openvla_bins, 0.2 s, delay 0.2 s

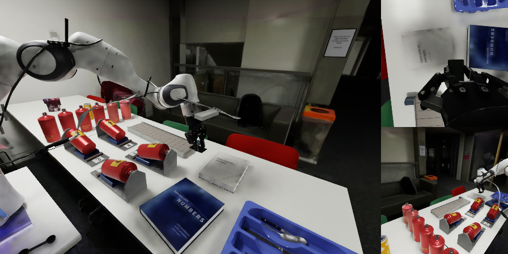R 45 98 768, 22 96 18, -65 28 -71, 46. Camera 570, 2 -91 -41

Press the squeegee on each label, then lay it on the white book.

85 117 143 121 124 115 15
